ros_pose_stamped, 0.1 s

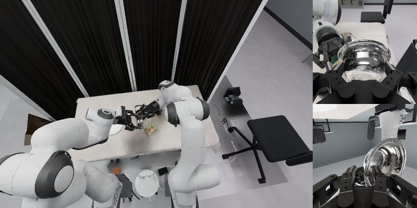R 432 38 195, -64 77 8, -76 -64 9, 36. L 369 53 224, 12 -81 -57, -99 -14 0, 83. Camera -81 -47 1133, 55 -3 -84, -2 -100 2
right_pose: {position: {x: 0.4316, y: 0.0377, z: 0.1951}, orientation: {x: -0.600, y: 0.313, z: 0.679, w: 0.283}}
right_gripper: {position: 0.0357}
left_pose: {position: {x: 0.3690, y: 0.0532, z: 0.2239}, orientation: {x: 0.670, y: -0.581, z: 0.349, w: 0.303}}
left_gripper: {position: 0.0827}

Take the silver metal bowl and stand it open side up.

right_pose: {position: {x: 0.4252, y: 0.0402, z: 0.1956}, orientation: {x: -0.606, y: 0.323, z: 0.668, w: 0.285}}
right_gripper: {position: 0.0321}
left_pose: {position: {x: 0.3689, y: 0.0530, z: 0.2240}, orientation: {x: 0.670, y: -0.581, z: 0.350, w: 0.303}}
left_gripper: {position: 0.0600}
